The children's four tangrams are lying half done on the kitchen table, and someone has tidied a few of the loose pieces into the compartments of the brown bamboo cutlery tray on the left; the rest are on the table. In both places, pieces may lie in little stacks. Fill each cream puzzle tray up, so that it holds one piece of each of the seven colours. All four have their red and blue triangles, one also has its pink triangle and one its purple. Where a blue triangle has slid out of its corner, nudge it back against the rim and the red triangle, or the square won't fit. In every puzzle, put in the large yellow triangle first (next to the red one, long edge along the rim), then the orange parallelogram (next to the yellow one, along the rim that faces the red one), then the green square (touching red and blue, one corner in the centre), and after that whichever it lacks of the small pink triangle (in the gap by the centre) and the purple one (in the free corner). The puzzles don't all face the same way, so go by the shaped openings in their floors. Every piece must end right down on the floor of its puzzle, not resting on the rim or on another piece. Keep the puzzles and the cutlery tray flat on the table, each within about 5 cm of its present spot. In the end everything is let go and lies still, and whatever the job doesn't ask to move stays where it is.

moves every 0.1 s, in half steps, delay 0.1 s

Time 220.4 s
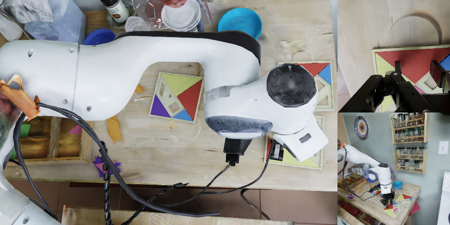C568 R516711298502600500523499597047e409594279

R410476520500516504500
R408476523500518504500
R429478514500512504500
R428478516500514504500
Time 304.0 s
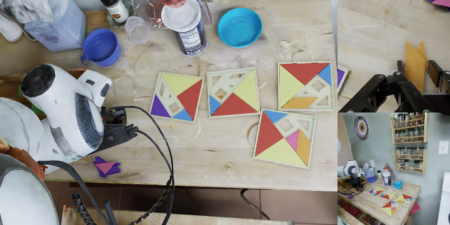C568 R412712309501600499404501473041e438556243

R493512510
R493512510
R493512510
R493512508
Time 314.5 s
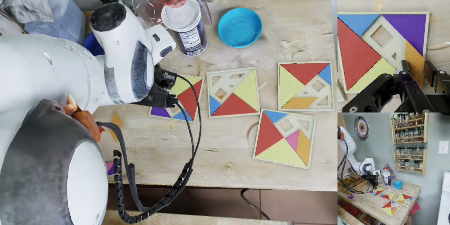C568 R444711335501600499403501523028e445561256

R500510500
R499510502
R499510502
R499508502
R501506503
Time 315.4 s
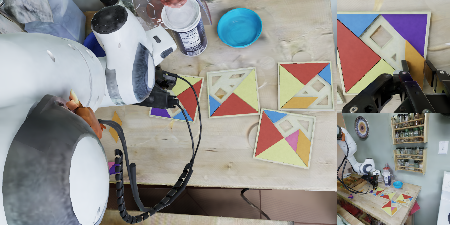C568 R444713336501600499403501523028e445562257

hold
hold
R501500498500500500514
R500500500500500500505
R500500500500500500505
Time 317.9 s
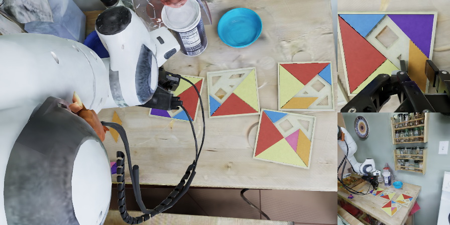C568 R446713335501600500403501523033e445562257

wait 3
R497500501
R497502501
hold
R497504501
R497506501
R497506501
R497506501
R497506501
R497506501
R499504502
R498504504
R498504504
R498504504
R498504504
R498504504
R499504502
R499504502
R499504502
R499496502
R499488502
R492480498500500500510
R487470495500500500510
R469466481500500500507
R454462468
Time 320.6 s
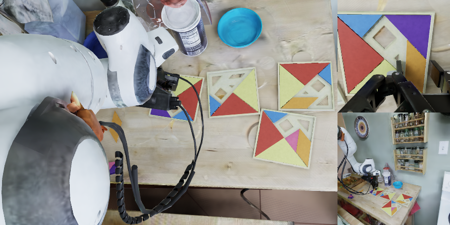C568 R445713335501600500402501522043e445562256

R437464448
R425466432
R436470438
R437472436
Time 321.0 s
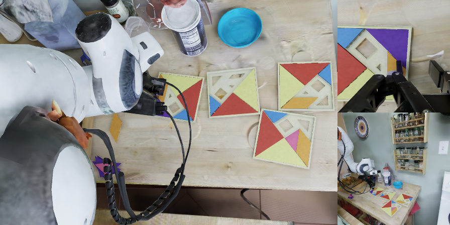C568 R436711331500600500402500520043e442560253

R437476436
R446478444
R442482444
R445484446
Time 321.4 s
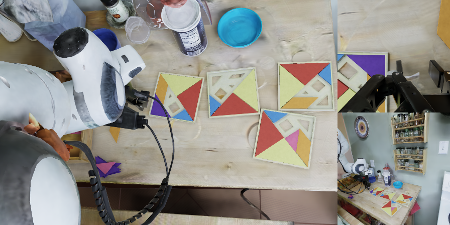C568 R426710323500600499402500520043e440558249

R458484455
R463484459
R467484464
R470484468
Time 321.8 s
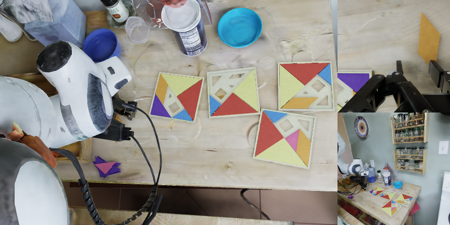C568 R418711318500600498402500521043e439557246

R480484473
R483484477
R486484479
R486484479
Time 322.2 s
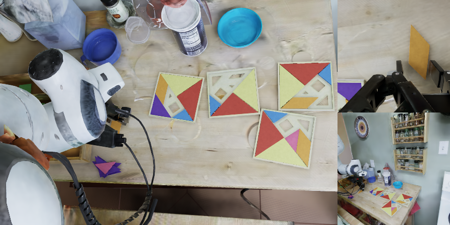C568 R415711315500600498402500521043e438557245

R485484478
R489484483
R489484483
R489484483
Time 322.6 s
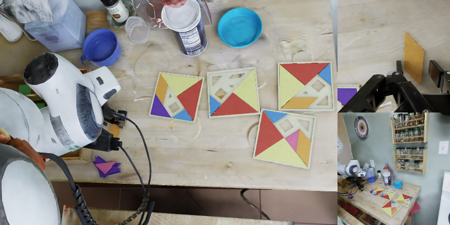C568 R412711313500600498402500521043e437557245

R491484484
R494482486
R499482490
R502482492
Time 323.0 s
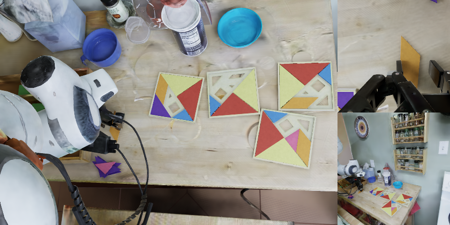C568 R411712312500600498402500521043e437557245

R502482492
R502482492
R504484493
R506486494
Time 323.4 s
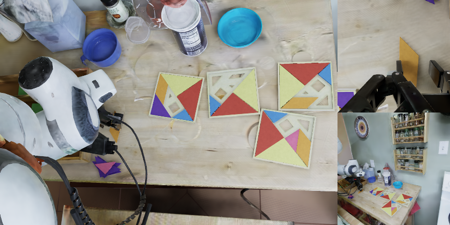C568 R410711312500600499402500522043e437557244

R506492497
R505498498
R504502500
R502504501
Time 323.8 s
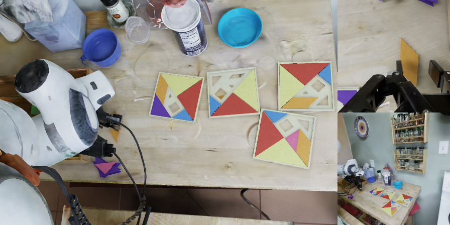C568 R411709311500600501403500523043e438556241

hold
hold
hold
hold
hold
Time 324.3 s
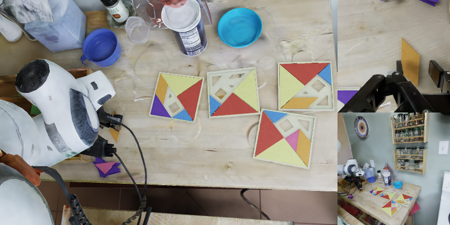C568 R411709311501600500403501523043e438556241

hold
R498502504
R498502504
R501508507
R504514509
R507514508
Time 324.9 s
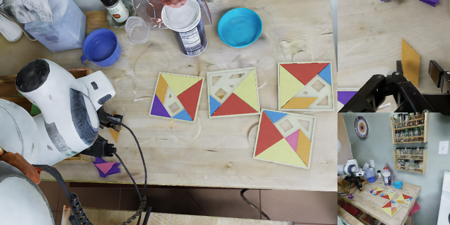C568 R411710311501600500403501523043e437556242

R507516508
R507518508
R504520509
R503516511
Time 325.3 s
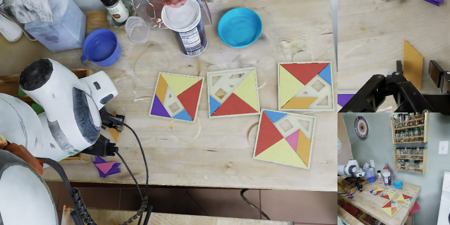C568 R412712311501600498403502523043e437557244

R503516511
R503514511
R503510511
R503508511
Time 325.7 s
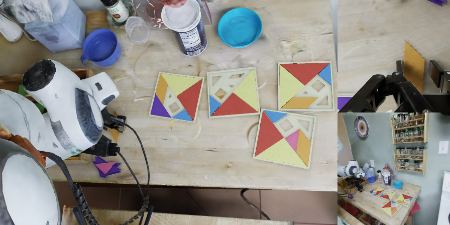C568 R412714311501600498402502522043e437557246

R503504511
R503502511
R503502511
R503502511
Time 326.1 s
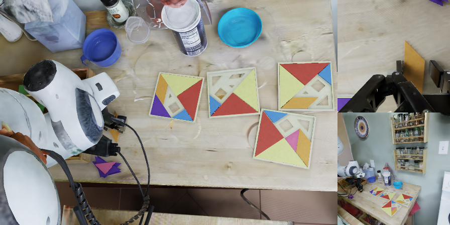C568 R412714311501600498402502522043e437558247

R503502506
R503502504
hold
hold
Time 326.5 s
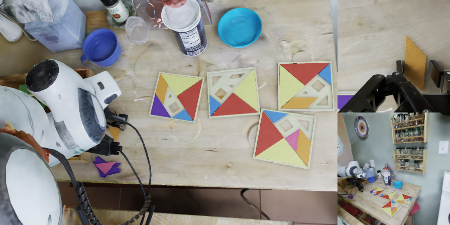C568 R412714312501600500403501523043e437558247

R497500496
R498500495
R498500495
R500500496
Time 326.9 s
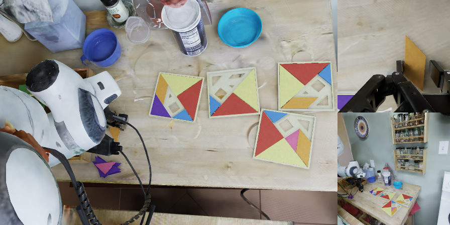C568 R412715312501600500403501522043e437558248

hold
hold
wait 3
R501498498500500500478
R501498498500500500478
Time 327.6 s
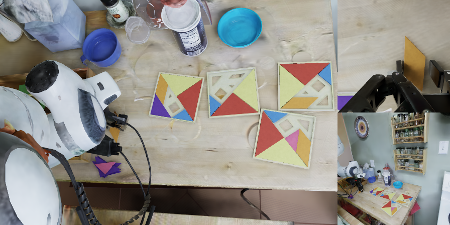C568 R412715312501600500403501522043e437558248

R502500496500500500481
R503500495497500501491
R503502495497500501493
R503502495497500501493
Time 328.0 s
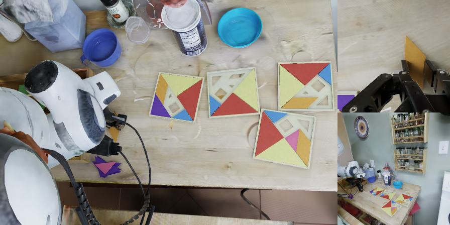C568 R412714312500600500403500523029e437558247

R503494495497500501493
R502486496
R510476499
R518468505500502500490
R539464516500508500490
R558464527500514500490
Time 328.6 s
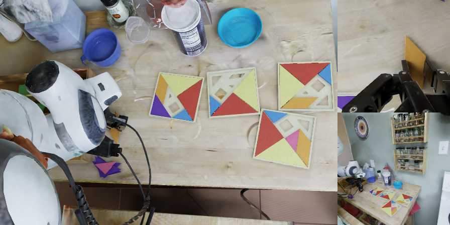C568 R413713312501600500403501525028e437557246

R578468533499522502490
R587472538499528502490
R573476533499524502490
R572478534499528502490
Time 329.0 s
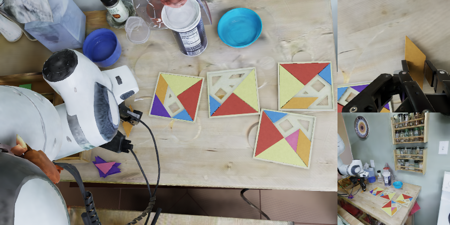C568 R425711315501600500407501537028e440556244

R572478539499534502490
R560480537499530502490
R564480541499536502490
R568480543499542502490
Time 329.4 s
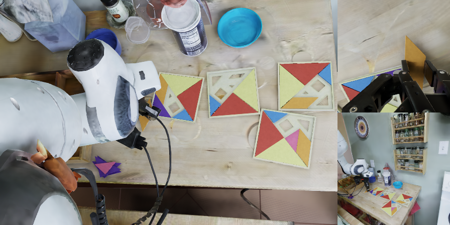C568 R437709318501600500414501551028e443556244

R552482539499534502490
R560484541499536502490
R565486544499542502490
R576490548499548502490
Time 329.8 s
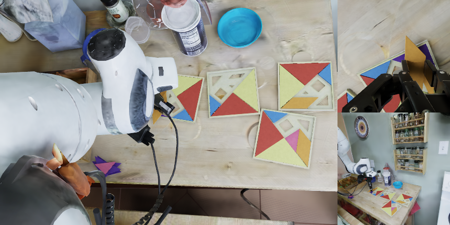C568 R447708321500600500425500566028e445556244

R585492553499552502490
R589496555497554501490
R589500555497554501490
R561502547497538501490
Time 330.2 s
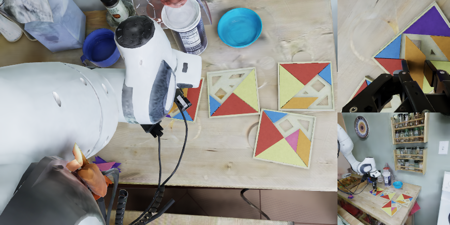C568 R460706326500600501444499583028e447557246

R561504547497536501490
R566504547497540501490
R554502543497534501490
R566502547497534501490
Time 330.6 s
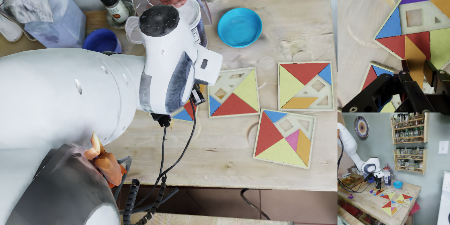C568 R469707329501600501460500592028e449558249

R572502548498538504490
R564502546498532504490
R570504547499532502490
R567504548497530501490
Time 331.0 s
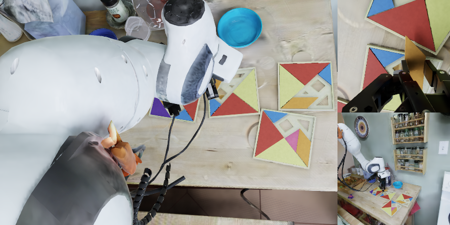C568 R480707333501600501478499598028e451560253

R554504543497524501490
R550506543496520503490
R543506539498516504490
R539506537498514504490
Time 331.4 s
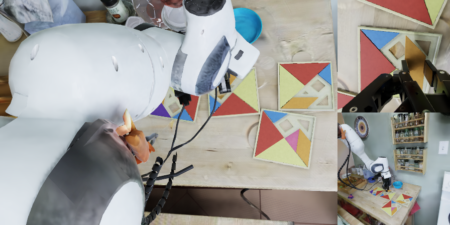C568 R488707335501600500489500599028e453562257

R530504532499512502490
R524506531499510502490
R519506528499508502490
R519506528498506504490
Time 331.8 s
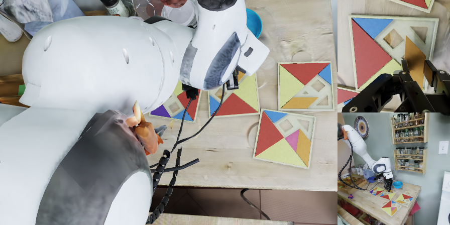C568 R493708338501600501495499600028e454564260

R519506528498506504490
R515506526
R512508525
R508512523
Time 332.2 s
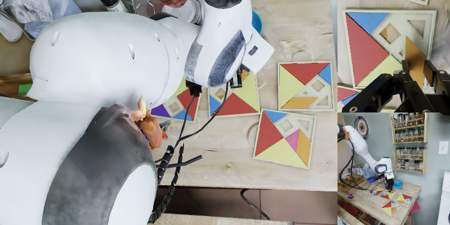C568 R496709339501600500498500600028e455565261

R506510522
R504508522
R504504522
R502502522
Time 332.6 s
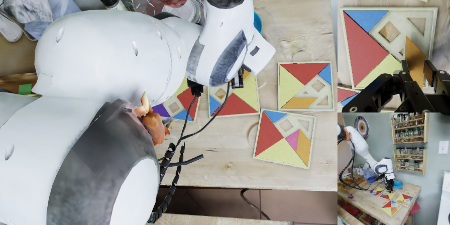C568 R496710339501600500499500600028e455566262

R502500522
R502500522
R501502519
R500502513
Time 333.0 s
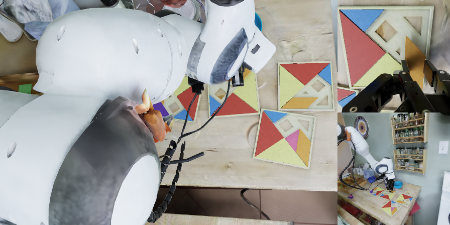C568 R497710340501600500499500600028e455566263

R496504507
R496502503
hold
hold
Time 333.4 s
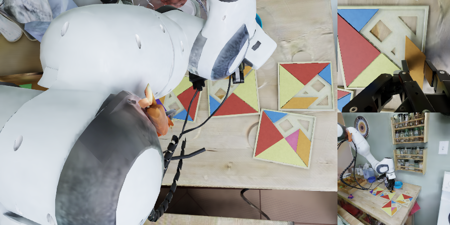C568 R497711342500600500499500600028e456567264

hold
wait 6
R499504497
R499508497
R499512497
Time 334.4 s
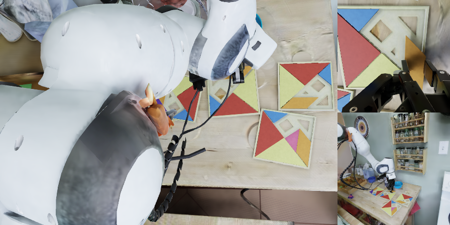C568 R497711342500600500498500600028e456567265

R499514497
R499514497
R501514498
R501512498
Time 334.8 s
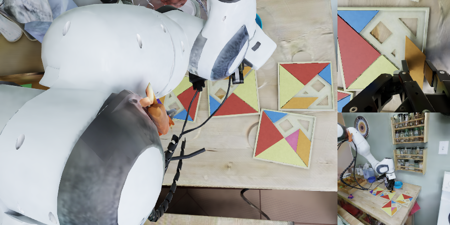C568 R496711342499600500498500600028e456567265

R503510499
R503508499
R503508499
R503508499
R504506502
R504504502
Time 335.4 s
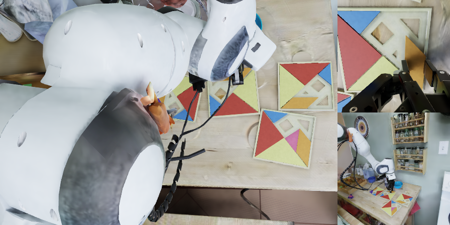C568 R496712341499600499498501600028e456568265

R504502502
hold
hold
hold
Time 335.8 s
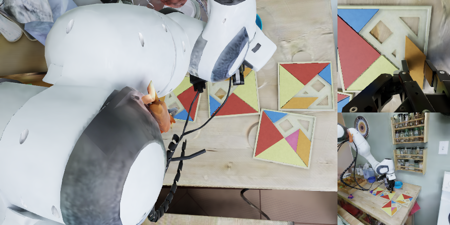C568 R497713342500600500498500600028e456568266

hold
R498500499500498500514
R500502500500498500505
R500500500500500500505
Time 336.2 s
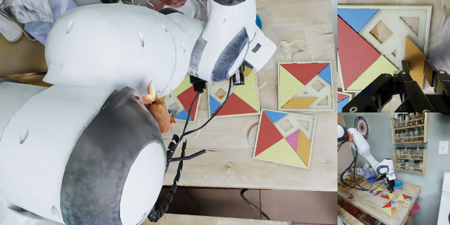C568 R496713342500600500498500600032e456568266

hold
R501500498
R500500496
R499500493
R500500491
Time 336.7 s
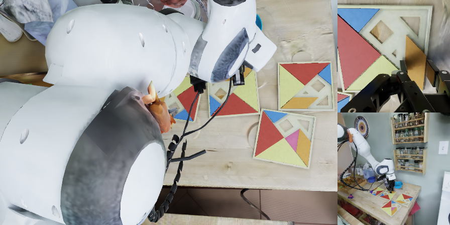C568 R497713341500600500498500600033e456568266

R500498491
R500498487
R499498488
R499498488
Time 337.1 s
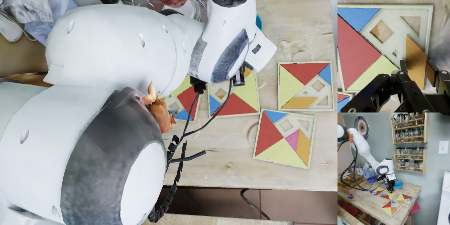C568 R497713341500600500498500600033e456568266

R499498488
R498498487
R498498487
R499498490
R498498492
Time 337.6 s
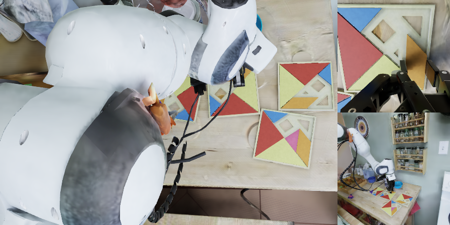C568 R497713340500600500498500600033e456568265

R498498495
hold
hold
hold
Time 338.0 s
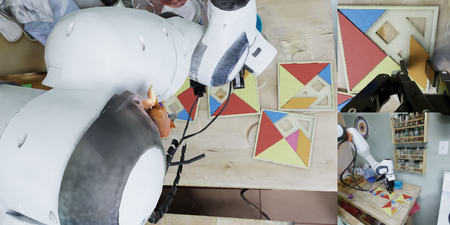C568 R496713339500600500498500600033e456567265

hold
R501498503
R501498503
R501498503
R501498503
R501498503
hold
hold
R501500503
hold
R501502503
R501504503
R501504503
R501504503
R501504503
R501504503
R501504503
R501504503
R503504504
R504504502
R504504502
R504504502
R504504502
R502504501
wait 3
R500496500
R500488500
R492478498500498500526
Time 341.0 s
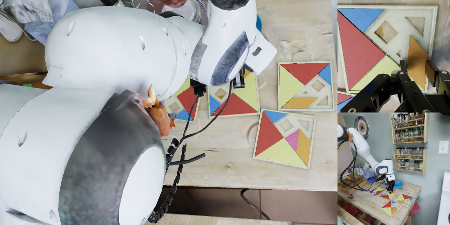C568 R497713340500600500498500600033e456567265

R481468497500498500526
R455464494500492500523
R432460491500488500515
R412460482497484501506
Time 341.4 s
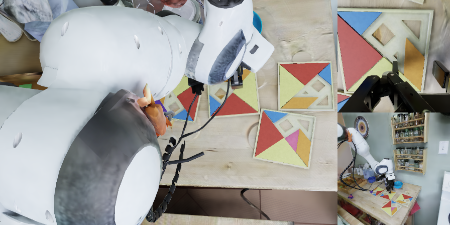C568 R494712341500600501496499600057e455567264

R399462473497482501500
R410464469497486501500
R406466468497484501500
R403466468500482500500
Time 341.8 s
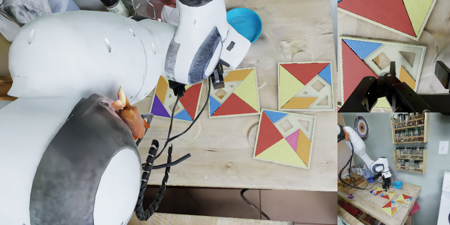C568 R482710341500600500485500599060e451565261

R399466468500480500500
R422468472500488500500
R424468473500486500500
R421468473501482498500
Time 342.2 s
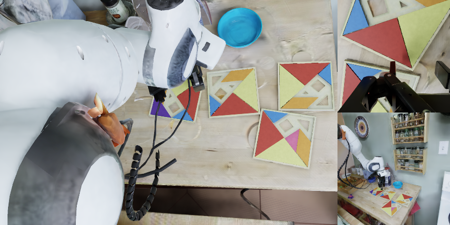C568 R469708340499600499475500597060e448562258

R409468471501476498500
R426472474501482498500
R423470474501482498500
R423470474501478498500
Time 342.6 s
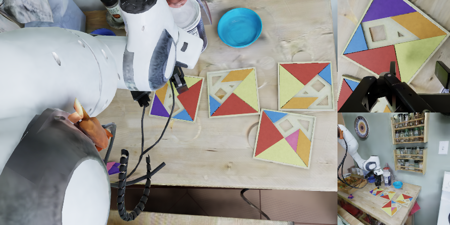C568 R457706339499600499463500593060e445561255

R412468473501474498500
R430472474500480500500
R428470473500478500500
R427470472501474498500
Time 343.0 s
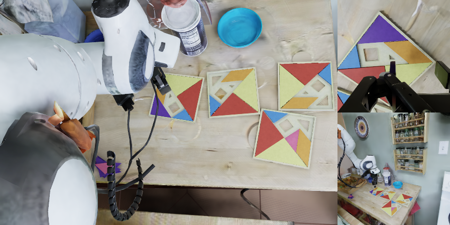C568 R446705338499600500453500588060e443560253

R416468471499468497500
R407468470499464497500
R405468469498462499500
R411468470498464499500
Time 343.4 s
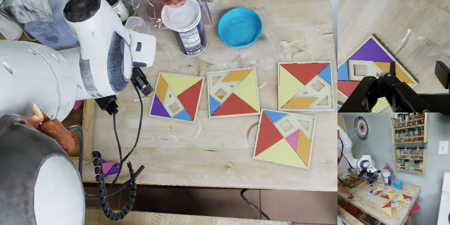C568 R432703337500600500440500580060e441559251

R413468471499464497500
R414466474499462497500
R415466477501462498500
R413466480501464498500
